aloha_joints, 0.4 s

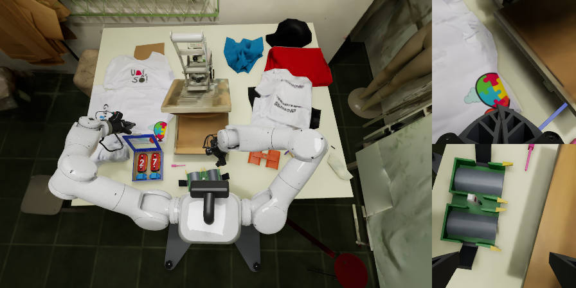R joints 36 -60 -41 -122 71 32 32, 280 -11 256, -8 29 -95, 95 30 1, 77. L joints 112 44 -64 -89 -107 1 -45, 436 433 301, 46 -38 -80, -54 -84 9, 0. Camera -15 -31 1343, 32 2 -95, 2 -100 -1
[1.955, 0.761, -1.126, -1.549, -1.861, 0.015, -0.788, 0.00, 0.627, -1.049, -0.720, -2.125, 1.247, 0.553, 0.553, 0.86]

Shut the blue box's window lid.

[2.218, 0.584, -1.409, -1.124, -1.572, -0.143, -1.113, 0.00, 0.627, -1.049, -0.720, -2.125, 1.247, 0.553, 0.553, 0.87]
